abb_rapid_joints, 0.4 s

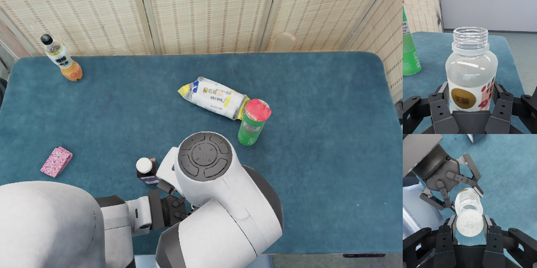R joints 35 -23 1 -154 0 132 -71, 313 -26 221, 1 0 -100, 88 -47 1, 37. L joints -41 13 26 -163 -116 106 127, 313 -19 98, 20 -93 -32, -98 -21 1, 58. Camera 202 -26 875, 39 1 -92, 0 -100 -2
T_ROB_R: MoveAbsJ [35.0,-23.0,0.8,-154.4,-0.3,131.8,-71.1], vmax, fine, tool0;
T_ROB_R: g_MoveTo 37.0;
T_ROB_L: MoveAbsJ [-40.6,13.3,25.7,-162.7,-115.7,105.6,126.9], vmax, fine, tool0;
T_ROB_L: g_MoveTo 57.6;

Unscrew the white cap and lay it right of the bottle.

T_ROB_R: MoveAbsJ [36.2,-22.7,-0.4,-154.1,-0.3,131.5,-71.6], vmax, fine, tool0;
T_ROB_R: g_MoveTo 0.0;
T_ROB_L: MoveAbsJ [-40.8,13.2,25.6,-162.7,-115.9,105.6,127.1], vmax, fine, tool0;
T_ROB_L: g_MoveTo 48.7;
